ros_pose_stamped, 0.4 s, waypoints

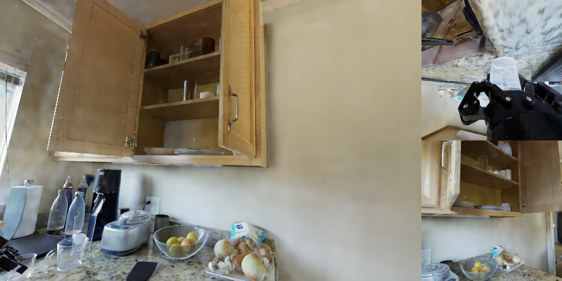R 357 553 44, 69 -21 -69, 28 96 -1, 75. Camera 8 -420 446, 88 44 17, 44 -90 4
pose: {position: {x: 0.3567, y: 0.5529, z: 0.0445}, orientation: {x: 0.129, y: 0.911, z: -0.060, w: 0.386}}
gripper: {position: 0.0754}

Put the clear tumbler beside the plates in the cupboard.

pose: {position: {x: 0.3569, y: 0.5521, z: 0.0480}, orientation: {x: 0.136, y: 0.910, z: -0.062, w: 0.387}}
gripper: {position: 0.0309}
